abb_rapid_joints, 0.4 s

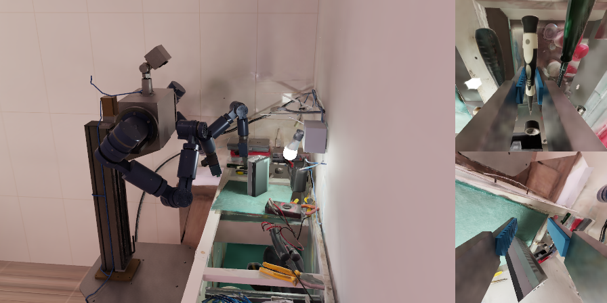R joints 137 -109 46 109 42 -112 64, 303 -26 132, 10 58 -81, -32 79 53, 41. L joints 40 113 67 89 39 -123 24, 414 289 28, 8 0 -100, -1 100 0, 13. Camera 526 -1714 845, -10 93 -34, 99 10 0
T_ROB_R: MoveAbsJ [137.2,-108.8,45.6,109.0,41.8,-111.8,64.2], vmax, fine, tool0;
T_ROB_R: g_MoveTo 41.3;
T_ROB_L: MoveAbsJ [40.3,112.6,67.4,89.2,38.6,-122.9,24.1], vmax, fine, tool0;
T_ROB_L: g_MoveTo 12.5;

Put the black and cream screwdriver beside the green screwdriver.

T_ROB_R: MoveAbsJ [137.0,-108.5,45.4,109.1,41.5,-111.6,63.9], vmax, fine, tool0;
T_ROB_R: g_MoveTo 41.4;
T_ROB_L: MoveAbsJ [41.3,112.7,67.2,89.5,38.2,-122.1,24.2], vmax, fine, tool0;
T_ROB_L: g_MoveTo 0.0;
